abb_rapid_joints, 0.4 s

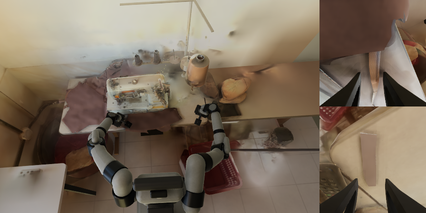R joints -28 36 -10 -75 -79 -59 -61, 532 -349 45, 23 -12 -97, 49 87 0, 36. L joints -60 34 -78 -54 -21 -9 -53, 515 289 14, 7 13 -99, -87 49 0, 28. Camera -84 -18 1304, 49 -1 -87, -7 -100 -2
T_ROB_R: MoveAbsJ [-27.6,36.5,-9.9,-75.5,-78.7,-58.9,-60.9], vmax, fine, tool0;
T_ROB_R: g_MoveTo 35.6;
T_ROB_L: MoveAbsJ [-60.1,34.1,-78.3,-54.1,-21.2,-9.1,-53.0], vmax, fine, tool0;
T_ROB_L: g_MoveTo 27.7;

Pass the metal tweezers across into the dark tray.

T_ROB_R: MoveAbsJ [-27.4,37.2,-10.0,-76.6,-77.1,-58.8,-62.0], vmax, fine, tool0;
T_ROB_R: g_MoveTo 35.9;
T_ROB_L: MoveAbsJ [-59.6,33.9,-77.9,-53.4,-21.4,-9.9,-53.0], vmax, fine, tool0;
T_ROB_L: g_MoveTo 29.5;
